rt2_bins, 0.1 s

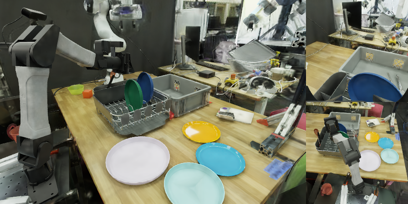R 486 293 253, 91 37 -20, 38 -92 1, 58. Camera 75 -520 487, 52 74 -42, 81 -58 -4

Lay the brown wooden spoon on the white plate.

0 115 145 121 129 127 130 29
